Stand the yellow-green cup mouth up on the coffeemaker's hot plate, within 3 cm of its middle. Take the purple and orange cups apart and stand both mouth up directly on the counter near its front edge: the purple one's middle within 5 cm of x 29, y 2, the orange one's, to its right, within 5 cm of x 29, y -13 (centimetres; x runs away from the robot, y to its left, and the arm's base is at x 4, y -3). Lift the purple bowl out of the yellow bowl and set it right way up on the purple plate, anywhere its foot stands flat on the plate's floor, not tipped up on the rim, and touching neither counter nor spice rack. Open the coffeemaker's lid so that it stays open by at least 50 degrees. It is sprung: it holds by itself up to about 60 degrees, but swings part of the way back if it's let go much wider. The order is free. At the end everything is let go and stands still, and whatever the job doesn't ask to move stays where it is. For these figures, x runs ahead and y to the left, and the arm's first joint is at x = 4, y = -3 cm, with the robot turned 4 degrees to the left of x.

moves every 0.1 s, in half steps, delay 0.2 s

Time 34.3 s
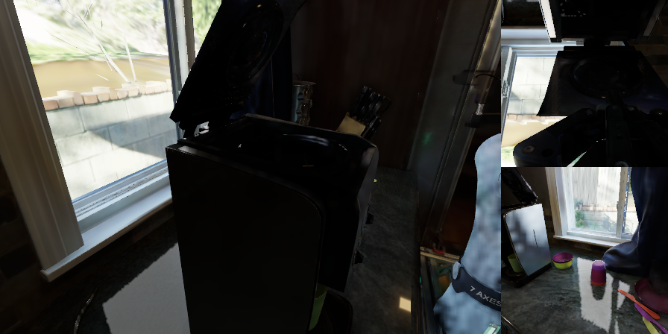C524 R512486328436568536450500413000e664488317

R506508496
R506506498
R504506500
R502506500
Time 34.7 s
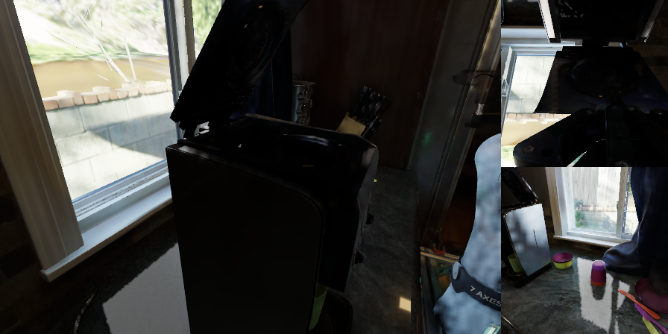C524 R513486327436568537451500413000e664488317

R502506500
R500506502
R500504502
hold
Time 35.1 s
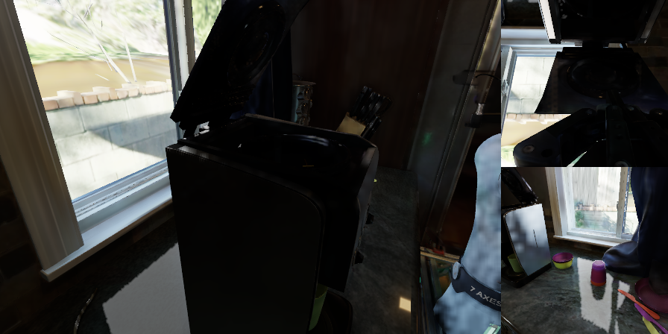C524 R513486327437568537451501413000e665489317

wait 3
R504502496
R510502492
R527508481
R543514474
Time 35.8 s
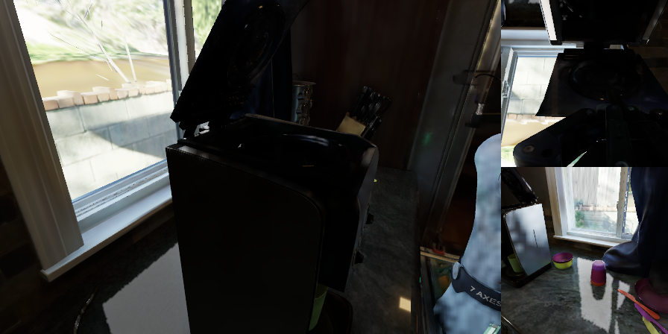C524 R513486327437568537451501413000e666490317

R561526472496502500500
R573536475496502498500
R566548505492504494540
R553558534488504490539
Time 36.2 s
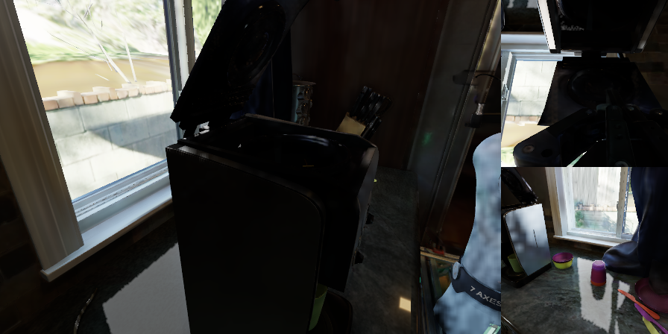C524 R520489323437569535452500413000e670493319

R532548541488504492537
R516548557486504489527
R505548566485502485518
R501552576483500483508
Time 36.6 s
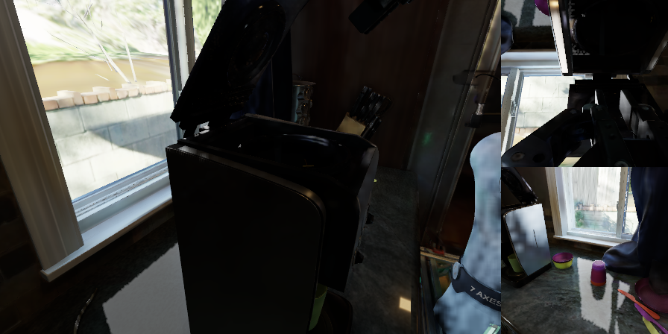C524 R526496328440573533449498414031e674497321

R499542562485498485500
R497542562485498485500
R495544562485498485500
R493548570483500483500
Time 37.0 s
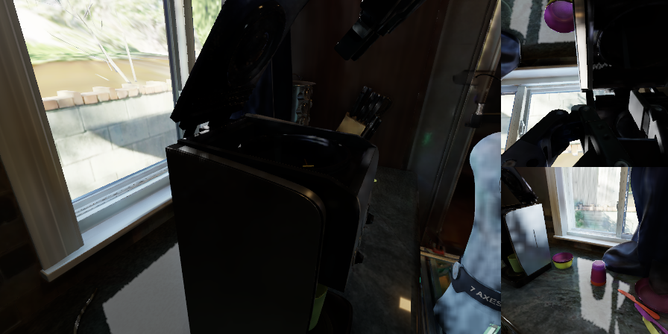C524 R527502338445578529447495415040e675497323

R492540560485500485500
R489542564485500485500
R487544568485500485500
R487548578483502485500
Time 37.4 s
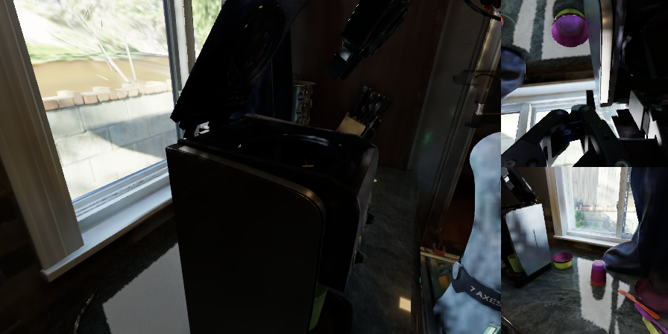C524 R527510349451584522446491416040e673494326

R487538568487502487500
R483546563487504487500
R479554561486506489500
R475566567484506489500
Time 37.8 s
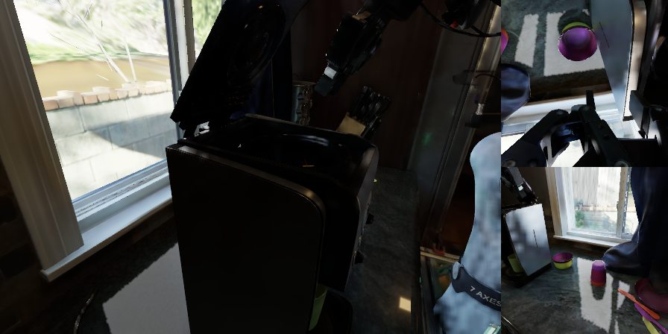C524 R527517358457589515444487418040e670490328

R476552553488504492500
R472558547488506492500
R470566541488510494500
R468578543488512494500
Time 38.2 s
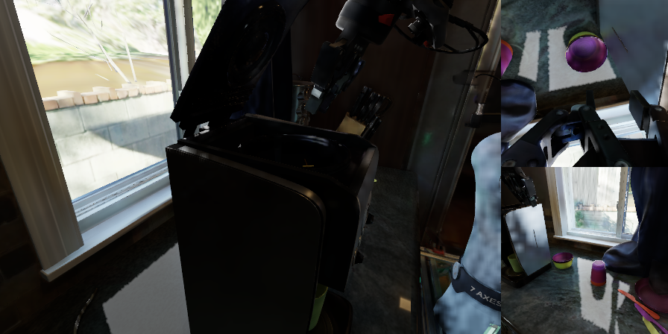C524 R526525364462592511441485421040e666486330

R472568539490510494500
R470570539488512494500
R468574539486512493500
R466582541484514493500
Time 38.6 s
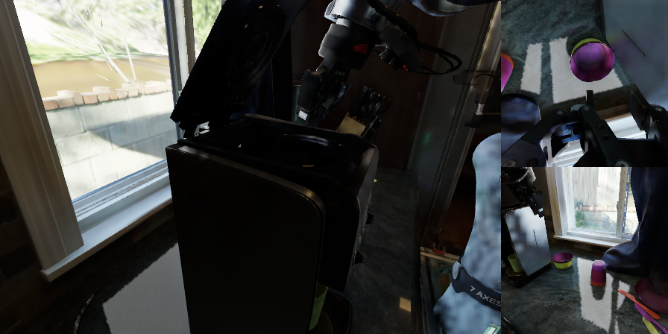C524 R523535369466594507437483425040e661482330

R470570537488512496500
R470574537488514496500
R470576537486514495500
R470584541484516493500
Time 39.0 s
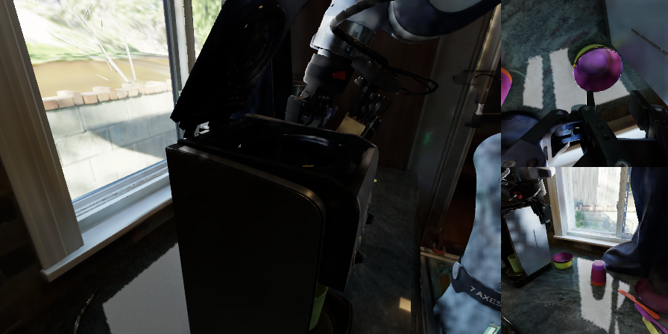C524 R520546373469595502432480429040e654476333

R472572537488514494500
R470576539488514494500
R468580539488516496500
R468588543486516495500
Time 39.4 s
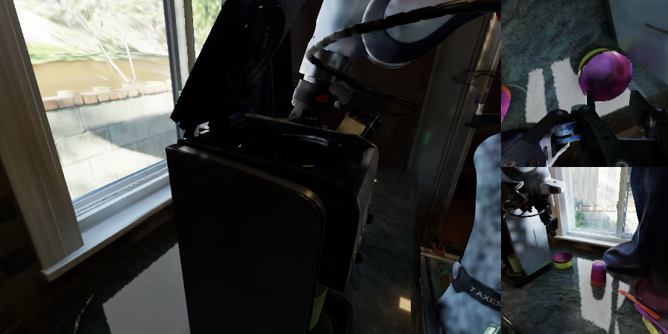C524 R517557376471596498427477435040e646472336

R472574539488514496500
R472578539488512496500
R468580537488512498500
R466584537486512497500
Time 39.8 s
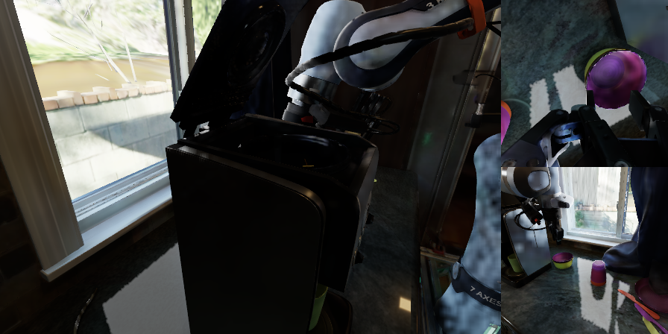C524 R515569380473596493422474443040e635468340

R469572531490508498500
R469566527492506496500
R469556523494504498500
R469548519
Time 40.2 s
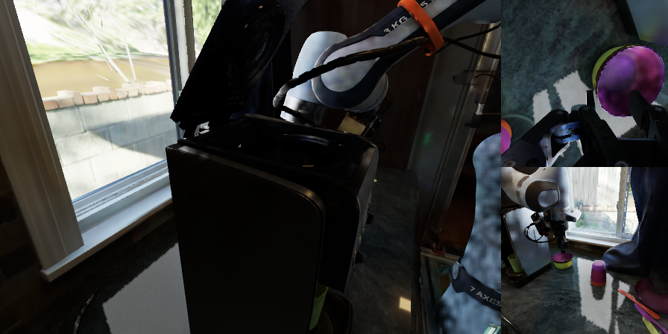C524 R512581384474596488418471451040e624465345

R473542519496502500500
R475536517
R477528517
R479520515
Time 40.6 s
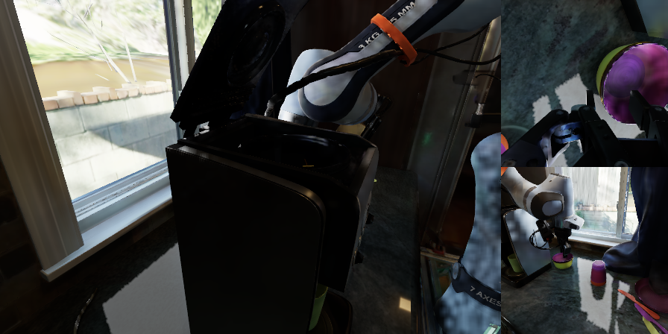C524 R511587385474596486417470453040e617464347

R481518513500500500500
R482518511
R482520511
R482522511
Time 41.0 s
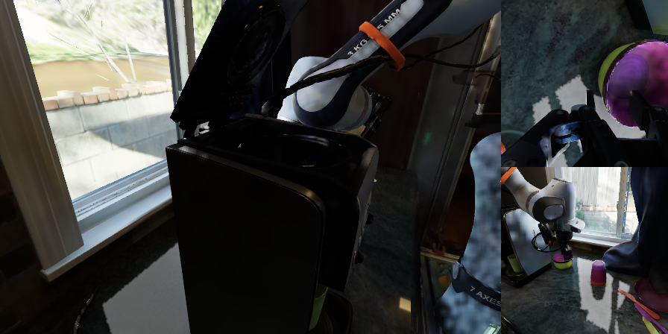C524 R510590386474595485416470454040e613464349

R484518511
R484512511
R486506511
R486504511
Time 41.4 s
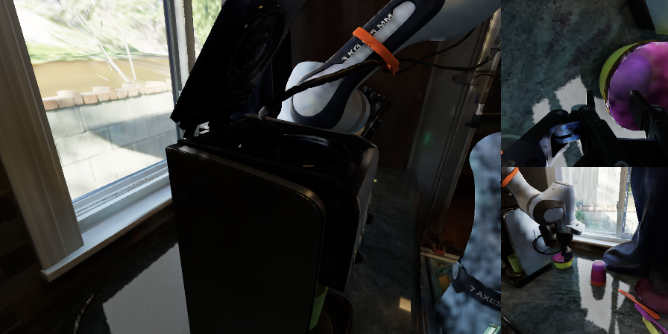C524 R509592385474596485416470454040e612464349

R486502511
R486504511
R488504510
R492504508
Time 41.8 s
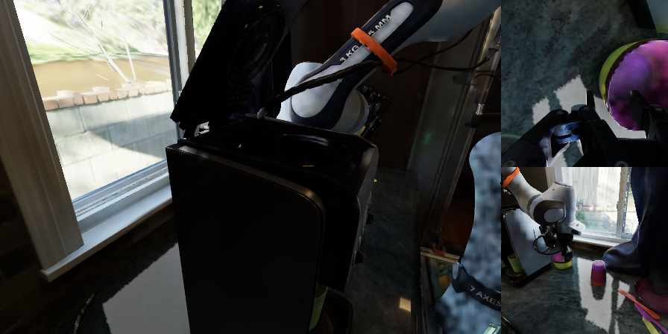C524 R509592386474595485417470454040e610464349

R496504504
hold
hold
hold
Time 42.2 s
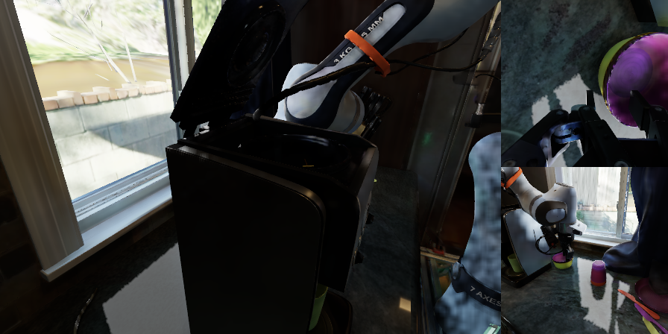C524 R507593387474596486417471453040e609464350

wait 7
R500502498
R500506498
R498516496
R498526494
R498534494
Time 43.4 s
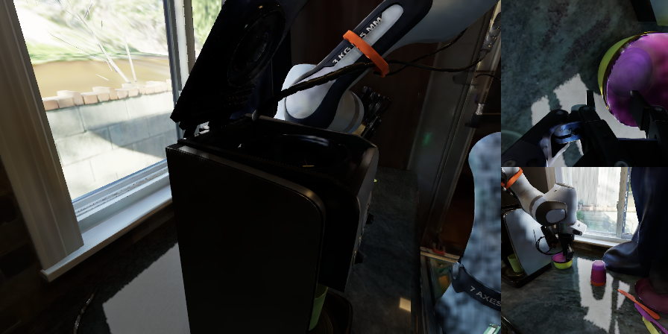C524 R507593387474595485417470453040e608464350

R498540494
R500536496
R500530498
R502522500
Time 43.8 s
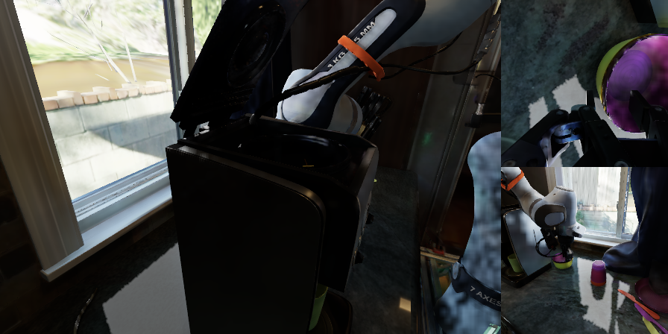C524 R506596386473595485417469454040e606464350

R502514502
R502510502
R502508502
R502508500500500498460
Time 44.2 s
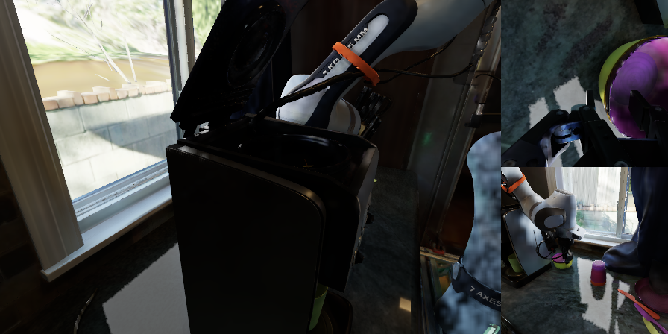C524 R506598386474595485417470453040e604465351

R502508500500500498460
R500508500500500498463
R500506500500500500473
R498502500500500500483
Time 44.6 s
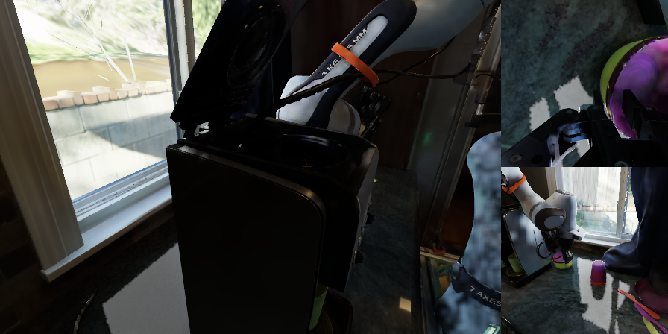C524 R506599386474596485417470453017e603465351

R498500500500500500493
hold
hold
R500486500
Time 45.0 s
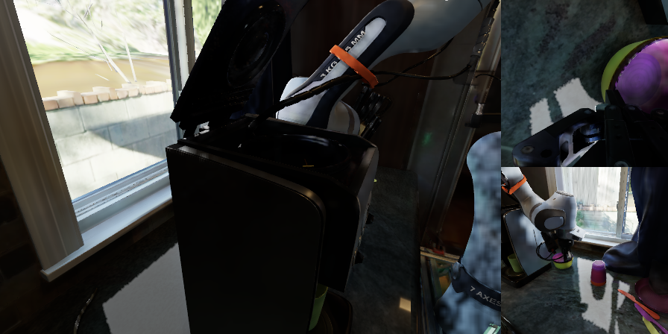C524 R506599386474596485417470453002e603465351

R500470500
R500438500
R502406500
R506400498
R512406498
R516436497
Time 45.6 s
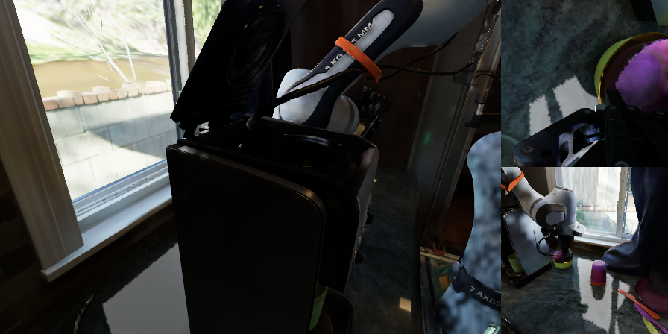C524 R505594386474596486417471452002e606465350

R516462495
R516482495500504494498
R514490495500504494498
R514492495500504494498
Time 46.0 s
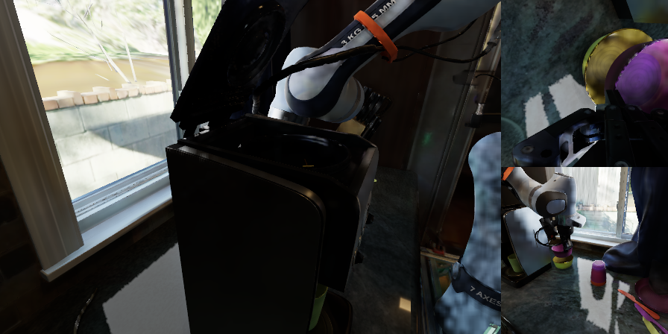C524 R504585386472595485418468453002e613464349

R514492497
R512492498
R510490498
R506492498
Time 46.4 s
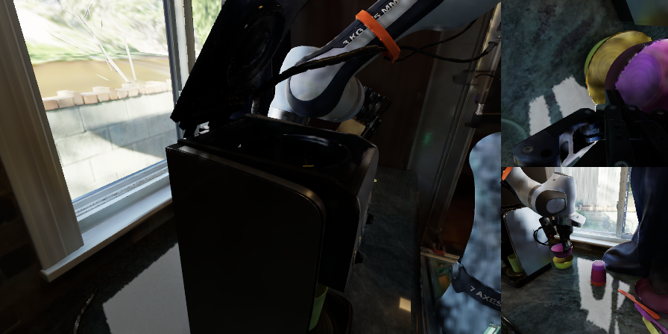C524 R505585386474595486417470453002e614464348

R504496498
hold
R502504498
R502506498
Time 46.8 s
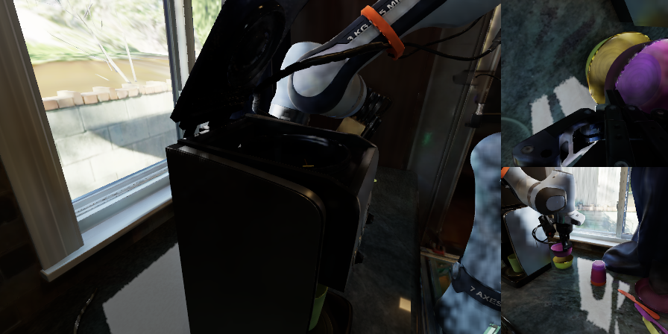C524 R506583386474596486416471454002e615464348

R500504498
hold
hold
hold
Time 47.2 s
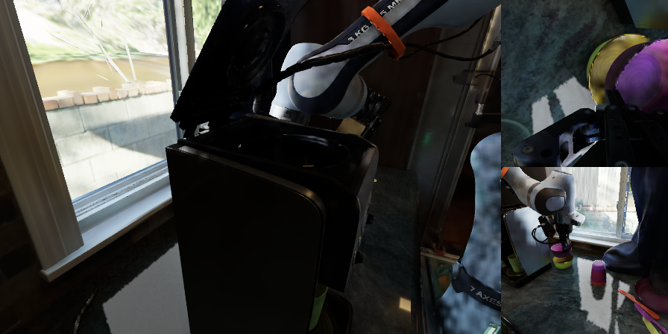C524 R507584386475596485416471454002e615464348

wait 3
R509494518502506502498
R523488535502512500498
R538482558500518500498
R551474570500524502498
R561470577498526502498
R552476556498522500498
R554474554498522500498
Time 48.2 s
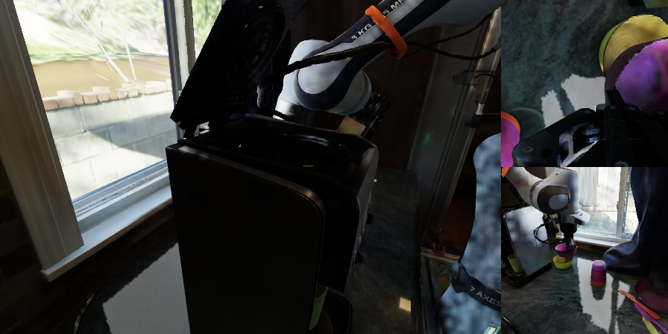C524 R512581396473596490412471463002e618464347

R554474554496522498498
R560474562496524498498
R552478554496520500498
R552476558496522500498
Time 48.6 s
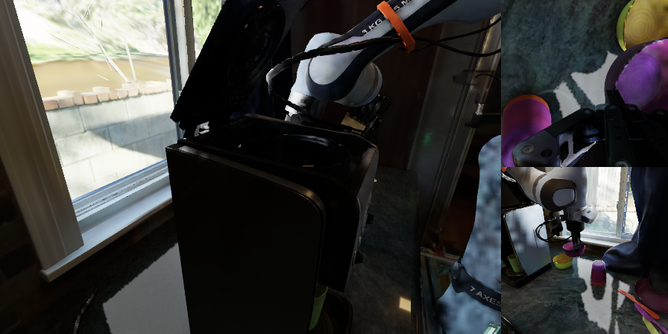C524 R519578405472596493408471474002e623465345

R554474560496524500498
R557472566496526498498
R548474556496522498498
R548472560496522498498
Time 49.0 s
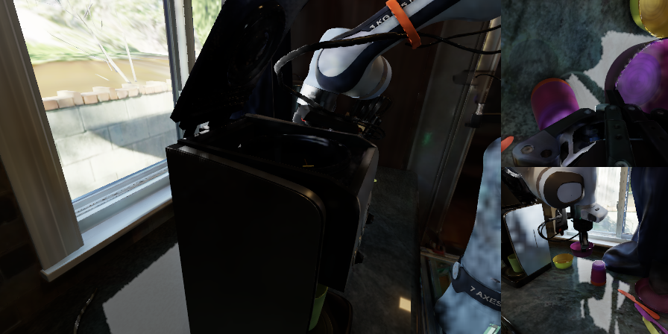C524 R525575413470595496406470483002e626465343

R547470564496522498498
R553468574496526498498
R546472562496522498498
R549478564496522498498
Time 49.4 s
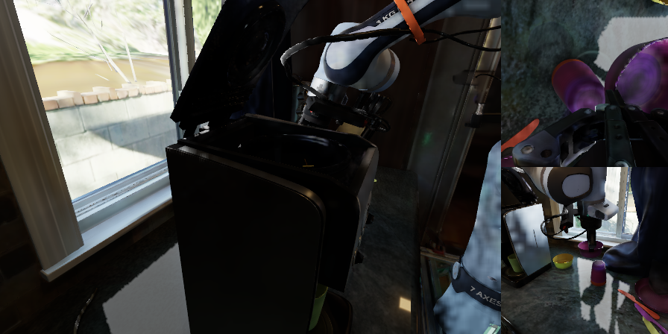C524 R533571423470595500405470496002e627465341

R551486568496524498498
R557488576496526498498
R546494560496520498498
R546510562496520498498
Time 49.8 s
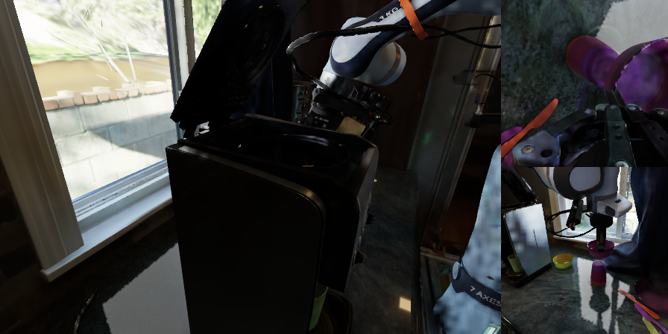C524 R540569432470595503405470507002e628465341

R547526564496522496498
R553538576496526496498
R541534570498522496498
R541538574498522498498
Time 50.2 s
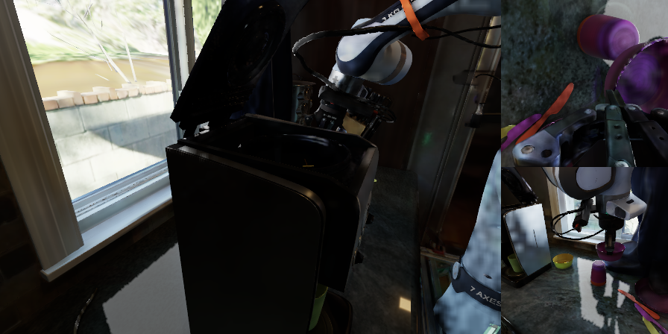C524 R548570440470595506407469519002e627465342

R543540576500524498498
R549544582500528500498
R539538572498524500498
R541540574498524500498
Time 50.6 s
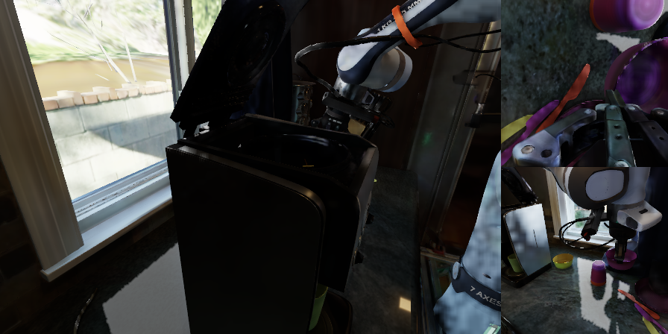C524 R556575449472595510409470529002e623465346

R543540578500524500498
R551544584500526498498
R543540574500522498498
R545542576500522498498
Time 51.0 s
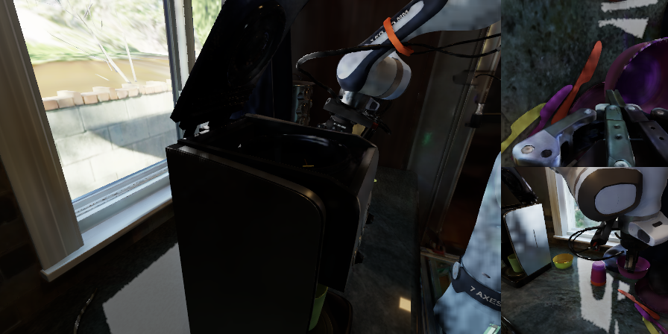C524 R562580457473595513414470541002e618465351

R547542580500522498498
R555546586500524498498
R549540578502518498498
R541544574502516496498
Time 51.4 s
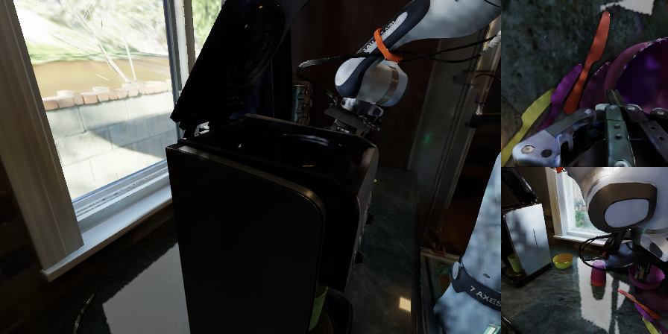C524 R569586465474595515420470552002e613465357

R533546567502514496498
R527544563502512496498
R522536553502508496498
R512534545
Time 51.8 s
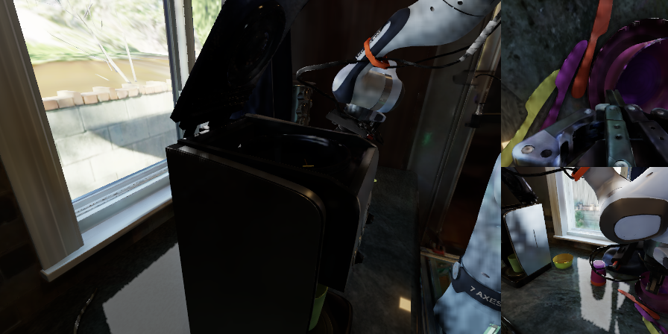C524 R574591472476595517425470559002e606467363

R505530536
R499528532
R495526528
R493524526
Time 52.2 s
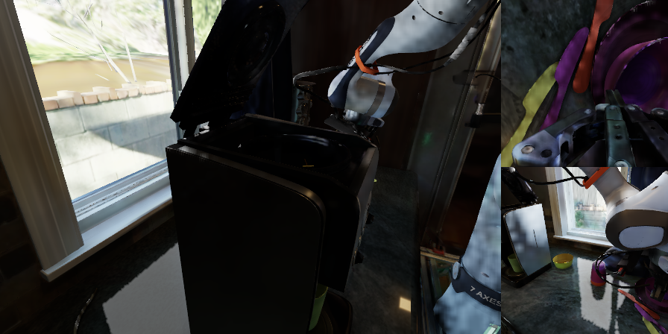C524 R575596474477596517426471561002e601468367

R493522526
R495522526
R495522526
R497516524
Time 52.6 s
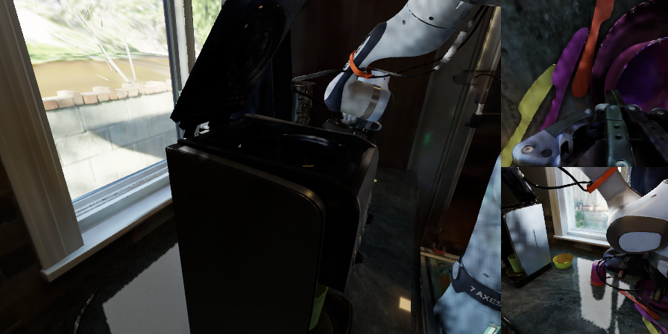C524 R573599475477596517426471561002e599469369

R499512522
R501506522
R503504522
R503502522
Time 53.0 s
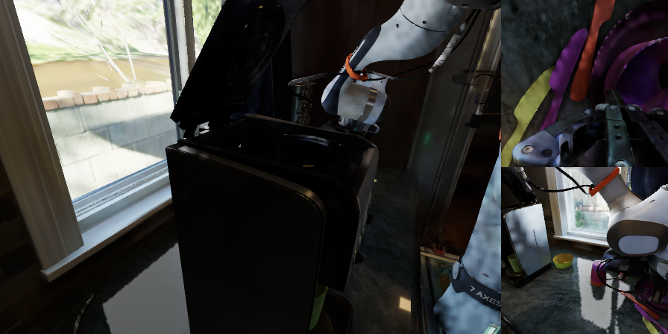C524 R573601475478596517426472561002e597470371

R503504520
R503504518
R502504512
R500504506
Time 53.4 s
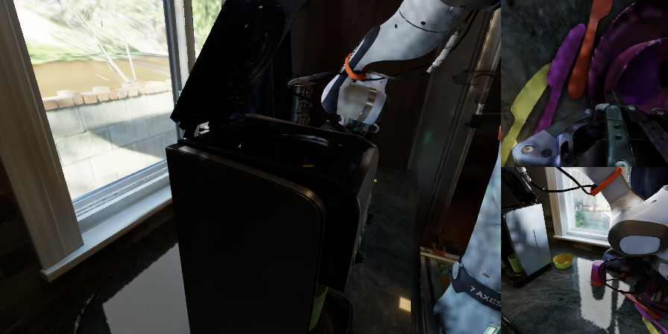C524 R573600477477596518426471561002e597470371

hold
hold
hold
hold
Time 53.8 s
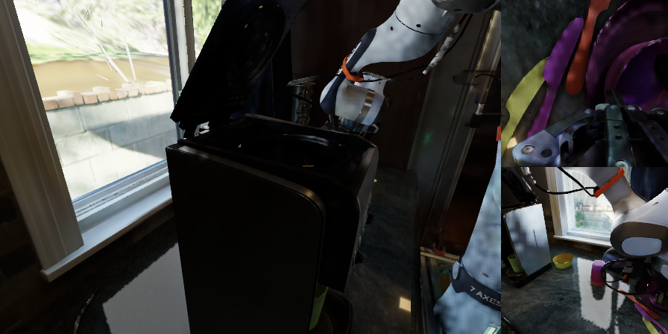C524 R573601478478596519425471560002e595471372

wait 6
R500496498500500502529
R500496498500500502529
R500496498500500502527
R500496498500498500517
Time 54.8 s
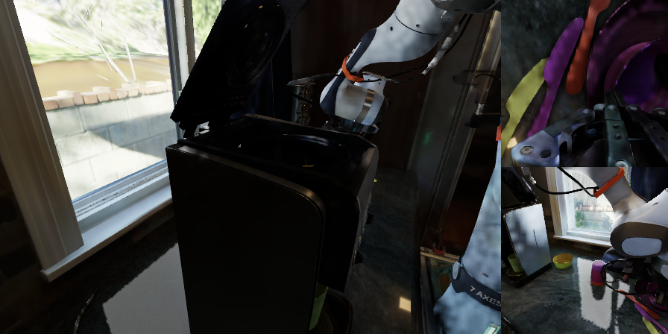C524 R573601478478596519426471560014e595471372

R502488494500498500508
R504480492
R511452486
R517430481
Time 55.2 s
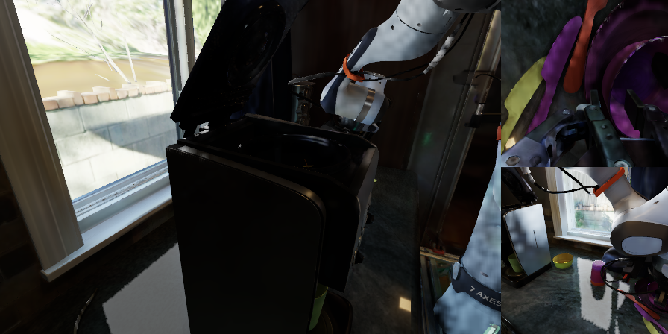C524 R573600479477595519426470560031e596471372

R511412464498500496540
R502406450498500496540
R479428427502496488540
R462454408507492482540
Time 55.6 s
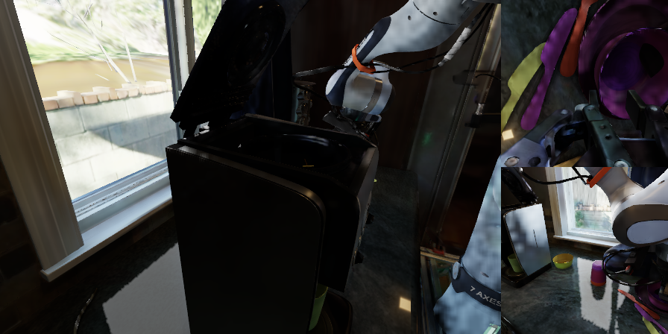C524 R575590479479596521424471557039e602468367

R452480404507492480535
R444496402511490480526
R446502408515490479516
R450506410517492477507
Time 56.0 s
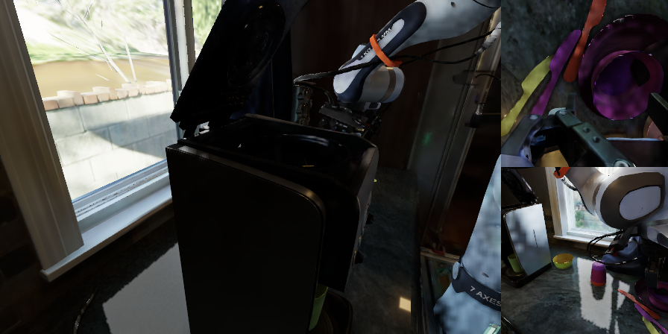C524 R569582470487596524418476552077e612465356

R469506433513496483500
R469506437515496483500
R466506439519496481500
R459506430521494477500
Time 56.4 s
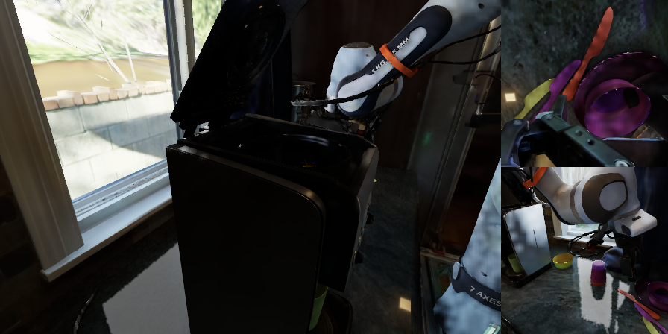C524 R560581457496595531412482544088e615464349

R449508424525496475500
R447508426527496475500
R453506434527498475500
R452506438529500475500
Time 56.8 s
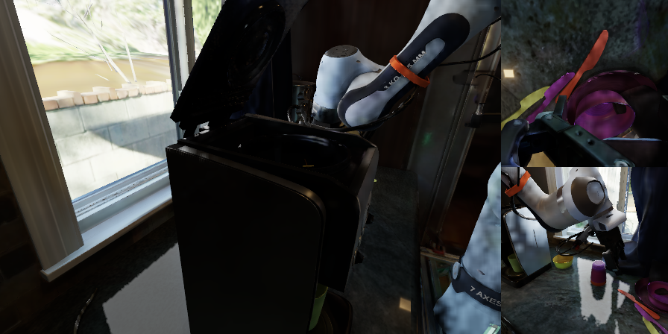C524 R551582447505590543408488537088e613464344

R452504442531502475500
R452504448529502477500
R454504456527502479500
R455506466525502483500
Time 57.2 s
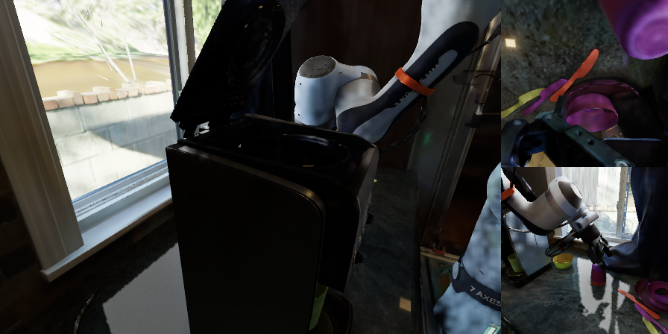C524 R543582438514583554406493534088e611464341

R455506476523502487500
R459508482518502489500
R463508486514502491500
R468508493512502492500
